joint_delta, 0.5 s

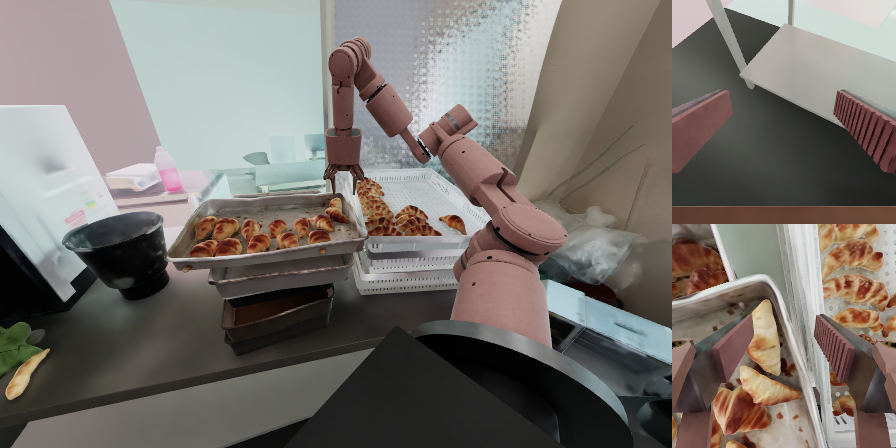R joints 16 36 40 -73 64 134 70, 497 -514 317, 24 -27 -93, -76 -65 0, 53. L joints -80 -97 93 -99 19 43 -26, 570 467 -173, 73 4 -68, 4 -100 -2, 81. Torso joints 81. Base. Head -44 29. Camera 37 -34 567, 63 -61 -48, -70 -72 0

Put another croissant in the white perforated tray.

R504552501515478507535502 B500500501 E501500
